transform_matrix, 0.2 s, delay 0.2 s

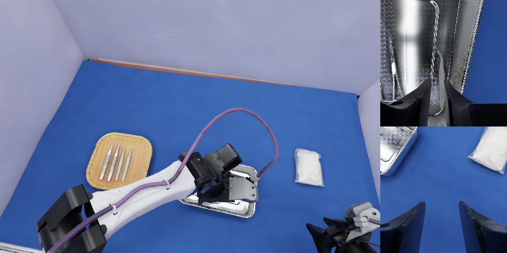R 237 -316 142, 74 40 -54, 47 -88 0, 44. L 271 -50 51, -7 -42 -91, -99 -6 10, 16. Camera 143 -1 749, 45 7 -89, 17 -99 0
right matrix: 0.478 0.468 0.744 0.237 0.249 -0.884 0.396 -0.316 0.842 -0.004 -0.539 0.142; gripper: 0.044
left matrix: 0.099 -0.993 -0.069 0.271 -0.906 -0.061 -0.418 -0.050 0.411 0.104 -0.906 0.051; gripper: 0.016

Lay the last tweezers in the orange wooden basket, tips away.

right matrix: 0.478 0.469 0.743 0.236 0.249 -0.883 0.397 -0.316 0.842 -0.005 -0.539 0.142; gripper: 0.043
left matrix: 0.102 -0.991 -0.082 0.264 -0.908 -0.059 -0.415 -0.050 0.407 0.117 -0.906 0.038
